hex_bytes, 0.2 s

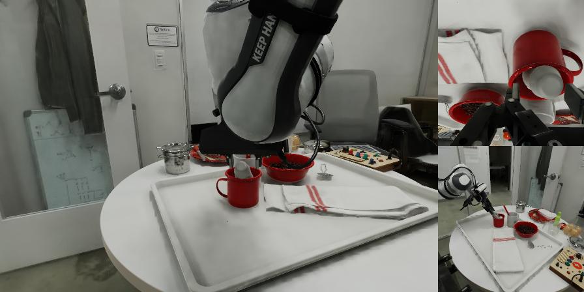R 53 186 542, 11 84 53, -98 0 20, 52. Camera 310, -1 26 97, 100 3 0

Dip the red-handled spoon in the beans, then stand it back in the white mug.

7677F573C7CB8787A6604
